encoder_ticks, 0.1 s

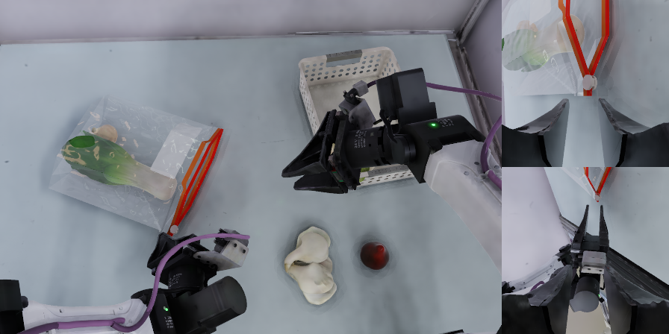R joints 10 87 65 -39 -49 44, 286 -108 197, 20 80 -57, -24 -52 -82, 32. L joints -71 96 33 6 -65 0, 231 107 54, 93 8 -36, -23 -62 -75, 29. Camera -8 -25 809, 45 -2 -89, -4 -100 0
2165,3033,2789,1609,1493,2552,32,1243,3136,2424,2114,1310,2044,29

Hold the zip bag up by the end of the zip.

2165,3033,2789,1609,1493,2552,32,1272,3167,2394,2224,1350,2119,30
